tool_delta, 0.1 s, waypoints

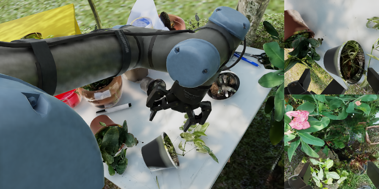R 479 293 228, 19 89 43, 94 -3 -35, 88. L -73 577 442, -54 84 -5, 84 53 -14, 88. Camera 713, -17 71 69, 97 24 0

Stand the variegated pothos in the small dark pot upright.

L500501512499500500457
